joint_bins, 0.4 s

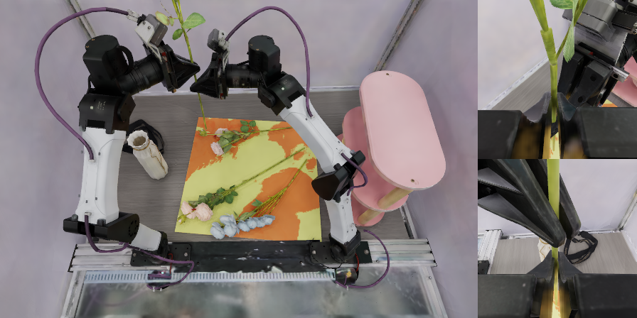R joints 40 120 141 -23 -46 -1, 348 138 454, 8 100 -1, 100 -8 -1, 3. L joints -10 86 119 -36 43 1, 349 130 520, 61 -79 -5, -79 -61 2, 4. Camera -156 13 955, 49 2 -87, -1 -100 -3

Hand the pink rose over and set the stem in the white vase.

128 128 127 129 128 128 0 128 129 130 127 128 128 0
